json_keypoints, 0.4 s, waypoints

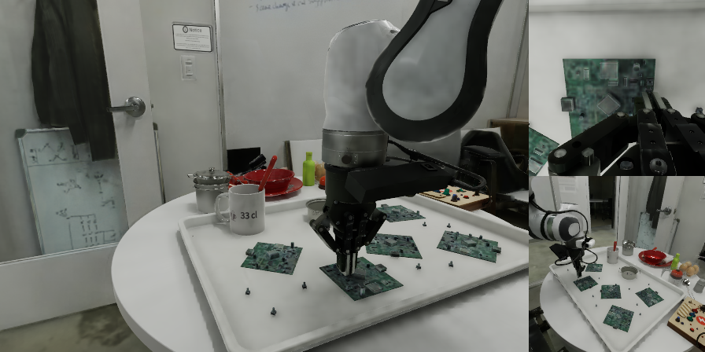R 448 173 45, 0 -1 -100, 15 99 -1, 1. Camera 129 497 305, 84 -47 -25, -49 -87 -2
{"arm": {"points": [447.7, 173.9, 165.1, 446.1, 162.0, 45.3, 449.2, 183.2, 45.0]}}

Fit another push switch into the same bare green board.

{"arm": {"points": [452.6, 176.0, 156.1, 450.7, 165.7, 36.1, 453.3, 185.5, 36.1]}}
